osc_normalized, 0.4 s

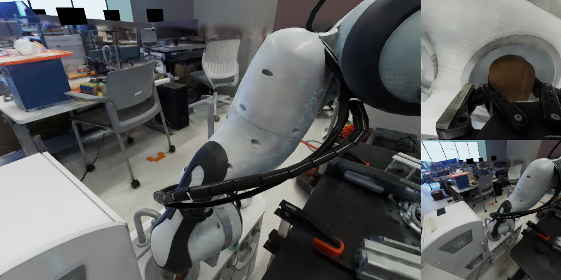R 588 214 7, 15 17 -97, -43 90 9, 58. Camera 270 427 631, 57 -65 -49, -75 -66 0

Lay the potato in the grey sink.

[0.000, 0.003, 0.004, 0.003, 0.002, -0.002, 0.58]
